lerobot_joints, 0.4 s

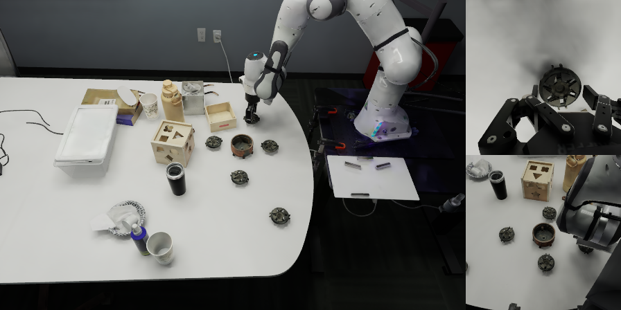R joints -19 47 -2 -122 2 170 -7, 489 -184 37, 0 0 -100, 27 96 0, 74. Camera 533 977 1140, 3 -64 -77, -100 -4 0
{"j1.pos": -19.3, "j2.pos": 47.2, "j3.pos": -1.5, "j4.pos": -122.3, "j5.pos": 1.7, "j6.pos": 170.1, "j7.pos": -7.3, "grip.pos": 84}

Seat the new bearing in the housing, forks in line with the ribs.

{"j1.pos": -19.3, "j2.pos": 47.3, "j3.pos": -1.5, "j4.pos": -122.3, "j5.pos": 1.7, "j6.pos": 170.1, "j7.pos": -7.3, "grip.pos": 20}
